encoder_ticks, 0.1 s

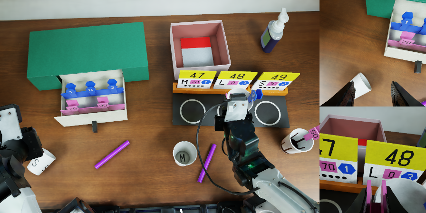R joints 22 62 13 30 24 -1, 325 -194 145, 95 -5 -29, -1 -99 15, 17. L joints 37 52 59 -61 14 18, 212 361 241, 60 18 -78, 28 -96 0, 36. Camera 26 38 897, 35 -2 -93, -4 -100 1
2298,2758,2197,2390,2325,2042,17,2471,2635,2721,1359,2204,2256,36

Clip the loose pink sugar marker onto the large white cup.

2303,2757,2209,2389,2328,2052,10,2471,2635,2721,1359,2204,2256,37
